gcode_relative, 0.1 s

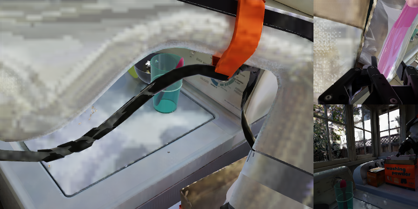R 681 -149 234, 20 77 -60, -36 63 69, 31. Camera 389 -444 658, 29 73 -62, 93 -37 0

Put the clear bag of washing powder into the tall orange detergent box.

G91 G1 X0.0 Y0.0 Z0.0 A0.0 B0.0 C0.0 S0.4
